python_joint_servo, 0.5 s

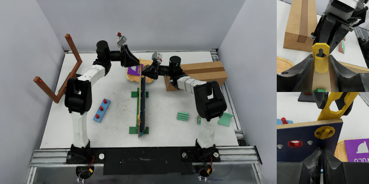R joints 17 114 70 34 -60 -7, 433 -13 173, 21 98 -7, 98 -21 -1, 0. L joints -14 125 96 35 77 -29, 456 18 244, -2 -100 0, -92 2 39, 26. Camera -161 5 959, 51 1 -86, -1 -100 -2
right.servo_j([0.303, 1.989, 1.224, 0.601, -1.042, -0.118])
right.gripper.move(0.000)
left.servo_j([-0.247, 2.187, 1.675, 0.608, 1.341, -0.507])
left.gripper.move(0.026)

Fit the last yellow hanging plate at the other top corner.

left.servo_j([-0.265, 2.062, 1.493, 0.690, 1.332, -0.114])
left.gripper.move(0.000)
